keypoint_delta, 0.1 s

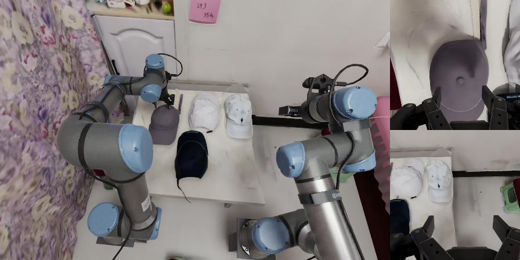R 371 643 444, 3 87 49, 100 1 -7, 88. L -154 936 687, 0 100 0, 99 1 -12, 65. Camera 1082, 2 86 50, 100 -2 0

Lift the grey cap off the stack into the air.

L501535497475499504525500497
